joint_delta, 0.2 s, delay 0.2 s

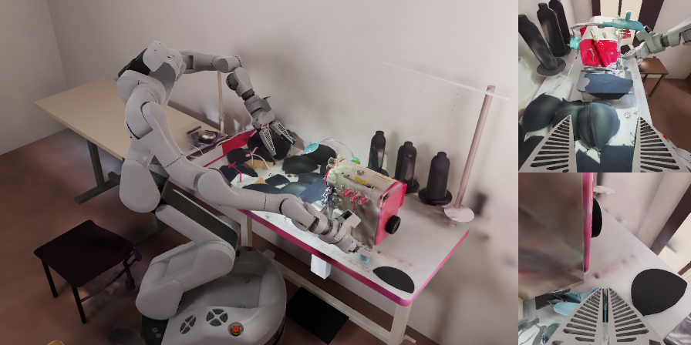R joints -34 -12 -20 -48 0 -27 20, 785 -178 26, 72 24 -66, 43 -89 14, 5. L joints 105 67 -34 -144 -85 58 11, 430 195 233, 59 -38 -71, -55 -84 0, 104. Camera 530 -1547 1299, -9 82 -56, 99 11 0

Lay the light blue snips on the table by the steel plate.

R426445531297507381527495 L500500500500500500500501
